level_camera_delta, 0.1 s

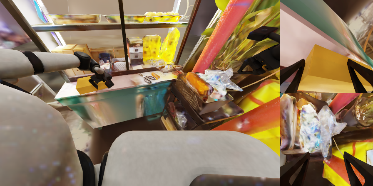R 464 155 307, 23 80 56, 88 -41 24, 71. L -280 378 457, -24 96 18, -60 0 -80, 90. Base. Camera 411, 0 71 70, 100 0 0

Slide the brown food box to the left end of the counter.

R500500500500500500501 L473501496500504500499 B500500500
